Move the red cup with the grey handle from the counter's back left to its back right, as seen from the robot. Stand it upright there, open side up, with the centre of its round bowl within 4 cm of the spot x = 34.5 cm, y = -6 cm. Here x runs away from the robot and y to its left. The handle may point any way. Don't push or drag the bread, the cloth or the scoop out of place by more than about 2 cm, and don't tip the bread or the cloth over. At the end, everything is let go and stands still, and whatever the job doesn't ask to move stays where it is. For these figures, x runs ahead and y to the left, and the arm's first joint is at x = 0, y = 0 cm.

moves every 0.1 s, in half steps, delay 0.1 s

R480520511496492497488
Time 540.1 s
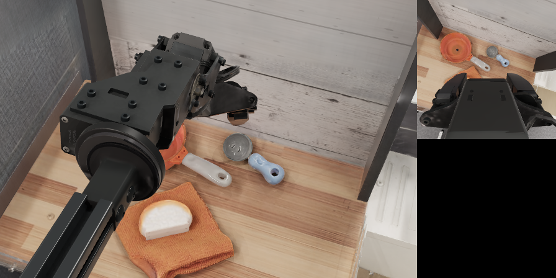C553 R499604336511586551401511504051

R453540522494484499488
R451538522494482499493
R448550521490482498500
R445554525490480498500
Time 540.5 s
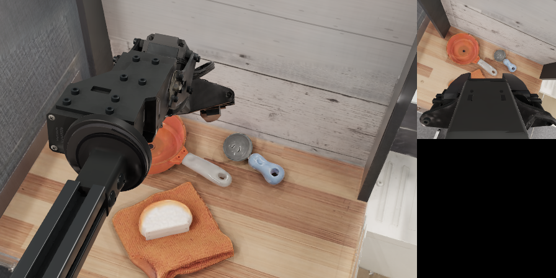C553 R494607339509586551401513496039

R448550519490480498500
R450552520490482498500
R447556523490480498500
R454552520490482498500
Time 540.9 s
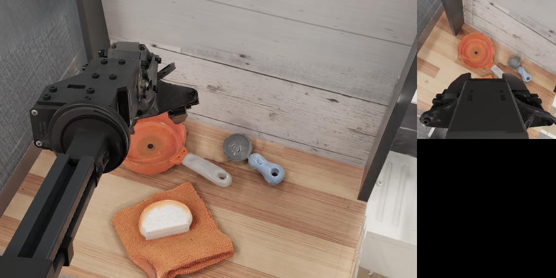C553 R485616344505588547402514484039

R455552523491482496500
R457554523492482497500
R459550523492484499500
R473532514494488499500
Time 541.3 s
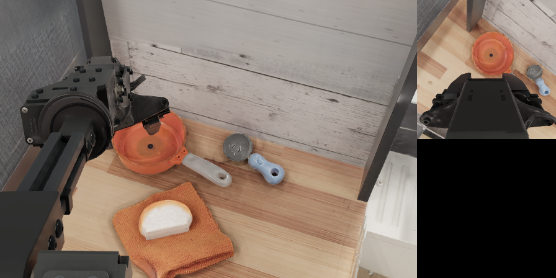C553 R478627347502591542405515472039

R481526513496490499500
R483526515498490498500
R483528513498490500500
R484524509498492500500
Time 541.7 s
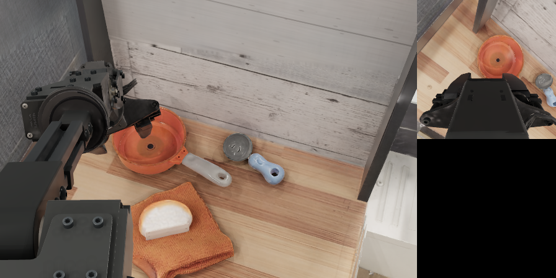C553 R476632350501592539407516466039

R486520510498496500500
R486516510498494500500
R486516510498494500500
R486516510498494500500
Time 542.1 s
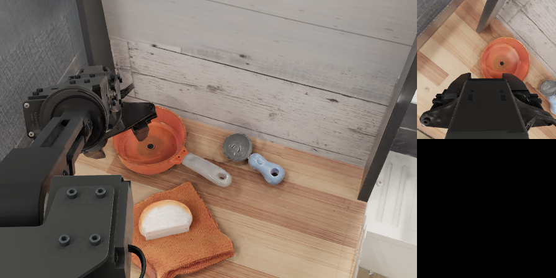C553 R475635351501593538408516463039

R486516510498494500500
R489510506
R491506505
R491502505
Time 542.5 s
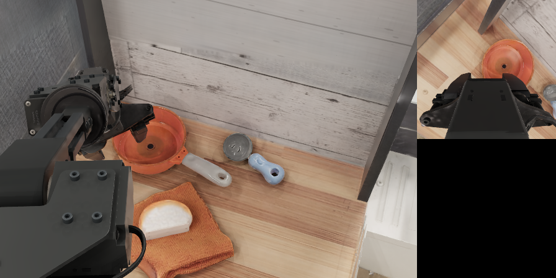C553 R474637352500593537409516461039

R491502505
R491500505
R491502503
R494502501
hold
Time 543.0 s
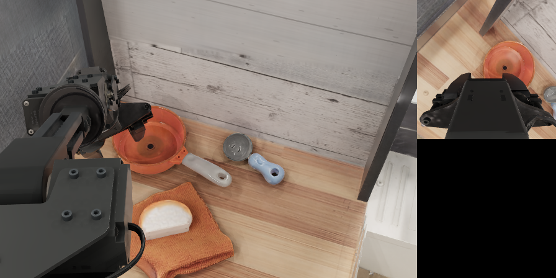C553 R474638352500593537410516460039

hold
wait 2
R499514506
R500524510
R500528510
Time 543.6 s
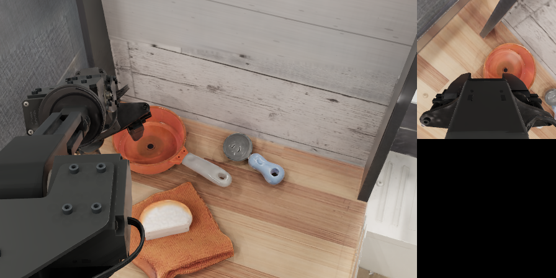C553 R473639353500593538410516460039

R501524508
R501516504
R502512502
R501514506
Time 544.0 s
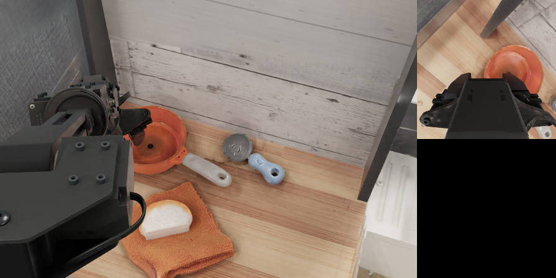C553 R473643355500593537410516460039

R501514506
R501516504
R501514504
R502508502
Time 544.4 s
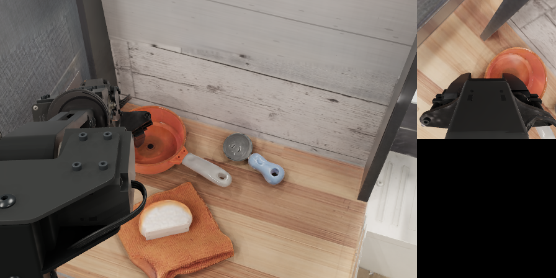C553 R473646356499593537410515460039

hold
hold
hold
R502500500500500500462
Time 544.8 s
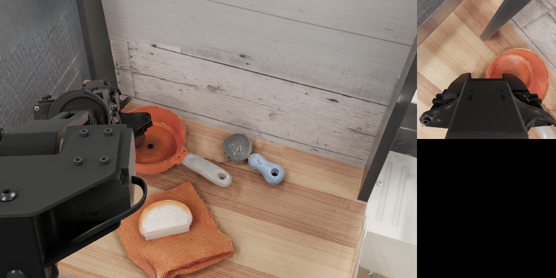C553 R473646356499593537410515460039

R502500500500500500462
R502500500500500500477
hold
hold
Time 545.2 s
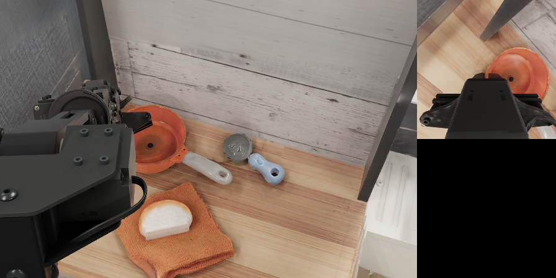C553 R473646356499593537410515460004

hold
hold
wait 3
R505474497
R511452494
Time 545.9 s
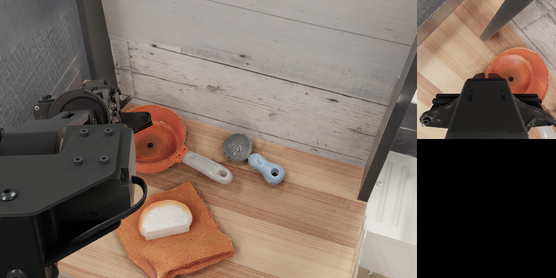C553 R473646356499593537410516459004

R531440487502514500497
R550432480504532503497
R564444473502538502497
R571460468500534498497
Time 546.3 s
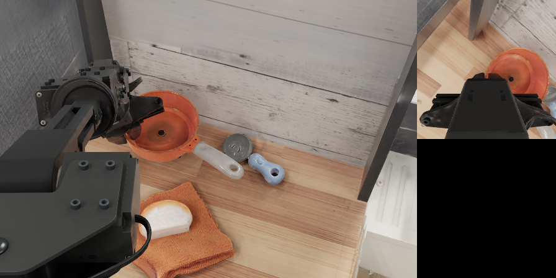C553 R478636355502592539406515470004

R551476475498524498497
R554484473498524498497
R565486467498530498497
R554490471498524498497
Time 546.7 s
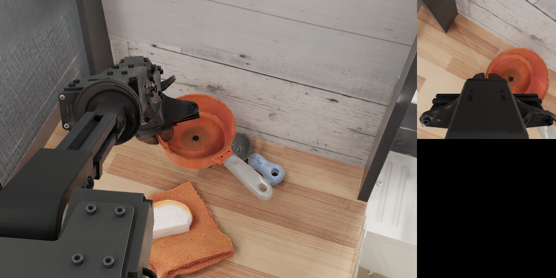C553 R488632351509592538402515487004

R554494469498524500497
R564500462498532500497
R554500471498526498497
R552506473498522498497
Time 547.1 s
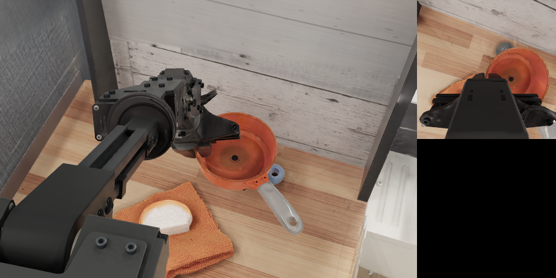C553 R499632346515592535401515505004

R550510472500524498497
R550512470498526500497
R532506481500516500497
R523514486500510498497
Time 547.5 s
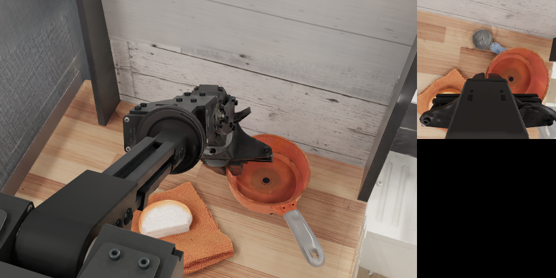C553 R507634342520593531403514519004

R519520487498510498497
R517522487498510500497
R515520486498508500497
R513520486496506499497
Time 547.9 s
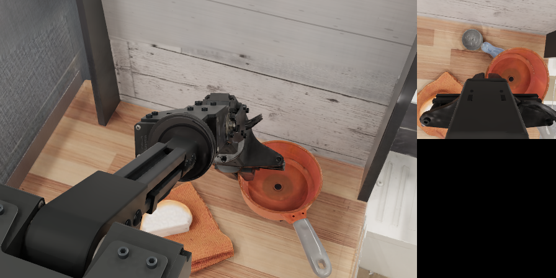C553 R510635341522592532404515525004

R512518488498506500497
R512516488498506500497
R512516488496506499497
R510514490498506500497
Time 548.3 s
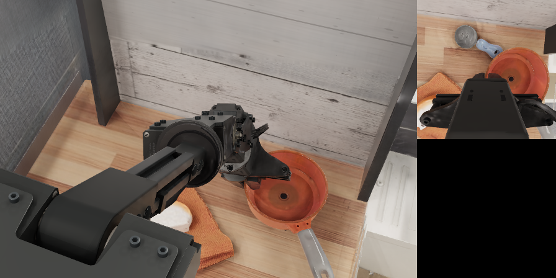C553 R512638340523592531405515527004

R506510491
R504506491
R503504492
R503504492
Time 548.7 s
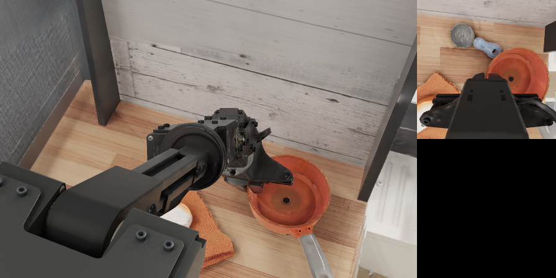C553 R512639340524592531405515529004

R503504492
R503502494
hold
hold
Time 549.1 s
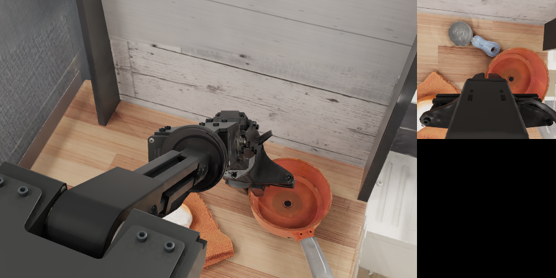C553 R513640339524592530406515529004

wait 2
R498512500
R498522498
R497524495
R497520495
R499516496
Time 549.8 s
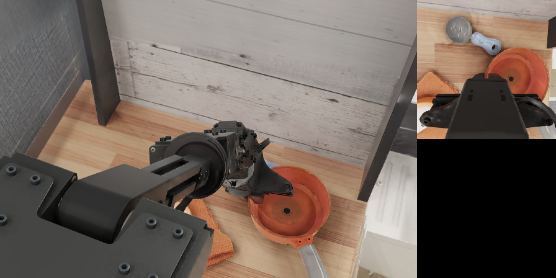C553 R513643338524592530406515530004

R498514498
R499514496
R498516498
R498512498
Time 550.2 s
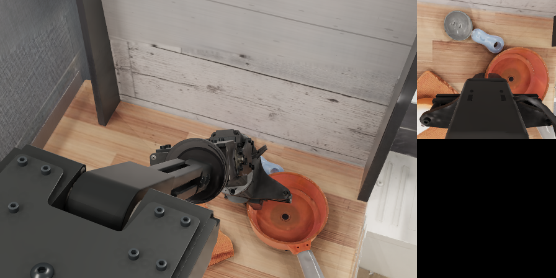C553 R512646338524592530406515530004

R498506498
hold
R498504498
R498504498
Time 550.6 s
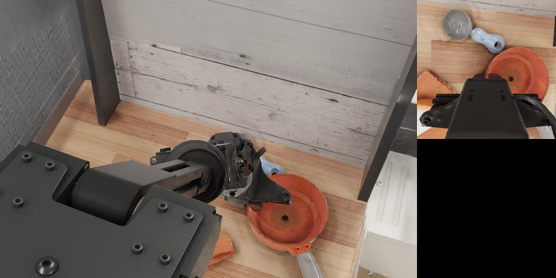C553 R512646338525592530406515530004

R498504498
hold
hold
R500502500498500500525
R500502500498500500525
R500502500500500500517
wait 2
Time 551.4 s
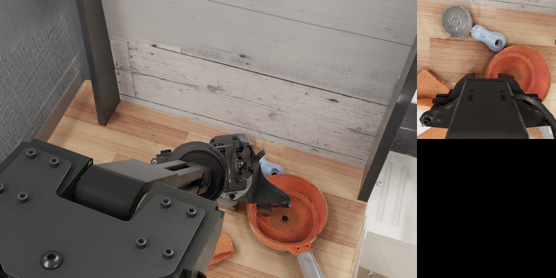C553 R512647337524592529406515529028

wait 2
R495480495
R492464490
R484446485
R481430480
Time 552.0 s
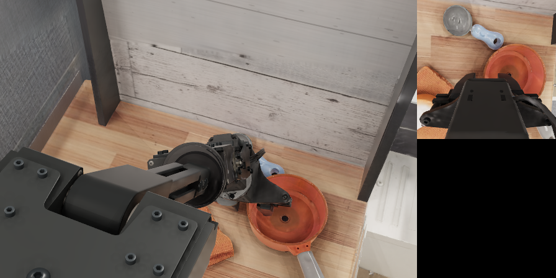C553 R512644336525592529406517528028

R477422482
R475418481
R482448489
R488480500
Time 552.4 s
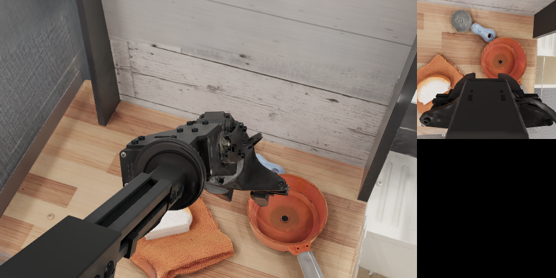C553 R510631332527592529406518530028

R490498498
R490498498
R492498499
R492500499
R494498499
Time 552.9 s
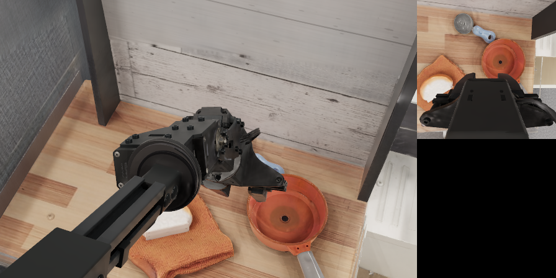C553 R509629332526592530406517530028

R496498499
hold
hold
hold
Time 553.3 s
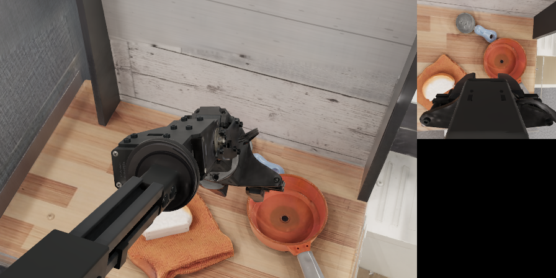C553 R509629332525592530406516530028

hold
hold
hold
hold
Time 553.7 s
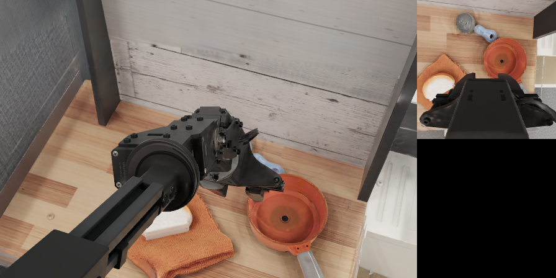C553 R508629332525592530406516530028

hold
hold
hold
hold
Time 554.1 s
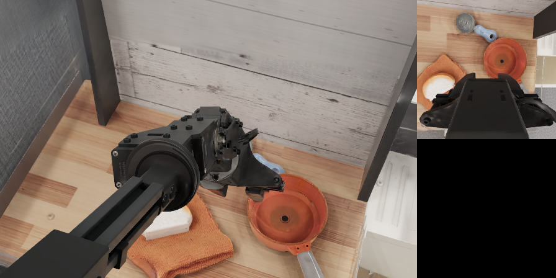C553 R508629332525592530406516530028

hold
hold
hold
hold
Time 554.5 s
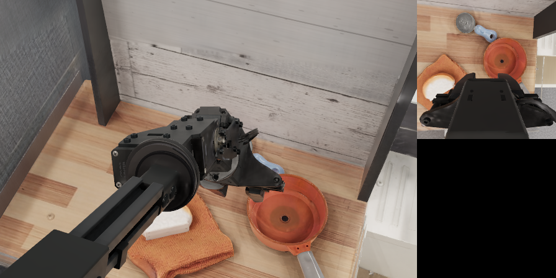C553 R508629332525592530406516530028

done
